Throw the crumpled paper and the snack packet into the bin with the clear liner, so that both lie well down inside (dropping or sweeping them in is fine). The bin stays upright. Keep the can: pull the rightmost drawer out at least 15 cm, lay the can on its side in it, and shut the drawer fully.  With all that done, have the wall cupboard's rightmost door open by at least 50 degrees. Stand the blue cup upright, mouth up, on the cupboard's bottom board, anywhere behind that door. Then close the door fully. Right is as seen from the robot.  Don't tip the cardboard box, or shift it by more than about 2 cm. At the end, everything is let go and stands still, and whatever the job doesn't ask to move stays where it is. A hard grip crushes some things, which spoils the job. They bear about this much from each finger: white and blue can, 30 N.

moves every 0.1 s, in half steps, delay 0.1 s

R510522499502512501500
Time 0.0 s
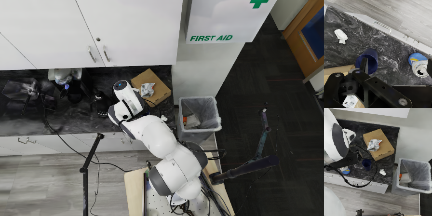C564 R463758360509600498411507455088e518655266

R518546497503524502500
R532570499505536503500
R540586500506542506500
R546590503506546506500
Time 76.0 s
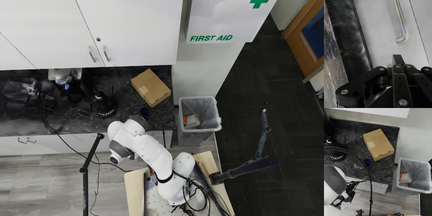C564 R453853355533566568466575443000e466697308

R507430467494524553540
R502424468496524554537
R501420469496524554528
R500416471496524554520
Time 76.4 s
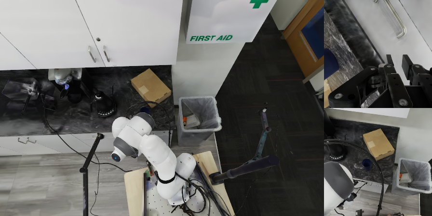C564 R453842352523575562438560450034e477683306

R498412473496524554511
R497408475497524553500
R497406475497524553500
R496406473497524553500
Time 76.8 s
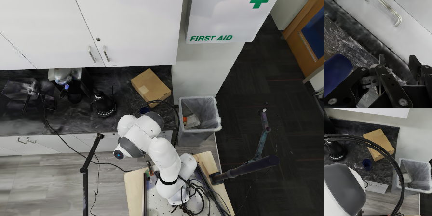C564 R452831350514579559420544459040e486674301

R496404473497524553500
R496404473495524552500
R497404475495524552500
R497404475497524553500
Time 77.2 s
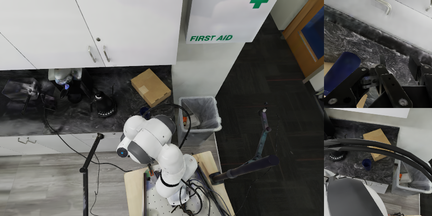C564 R450817348500582557406519472040e498664292

R499406476497524553500
R501432479497516538500
R505458482497510524500
R505480484497504512500
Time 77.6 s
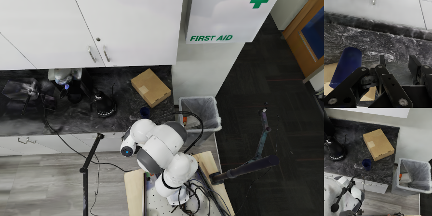C564 R449807347492581558402503481040e505659285

R503496485496500507500
R501502487497498505500
R500504488497498505500
R500502493
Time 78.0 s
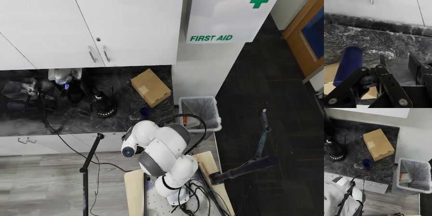C564 R450806346490582557402501481040e507659283

hold
hold
hold
hold
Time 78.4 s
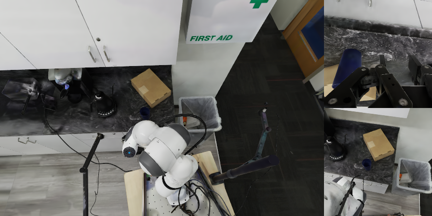C564 R450807345489582556402500481040e507659283

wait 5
R498496503e500500500
R489484517502502501500e505498496
R481464537505504503500e510496492
R468440560508508505500e514494485
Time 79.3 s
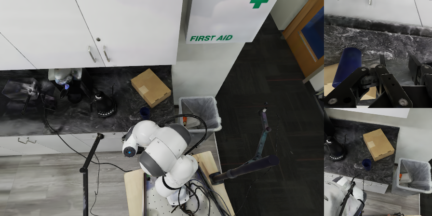C564 R449805347488581558402499481040e508658282

R459414583512512508500e518492479
R453388603515514507500e520492472
R452364619516516508500e519492463
R454340627519516507500e515492455
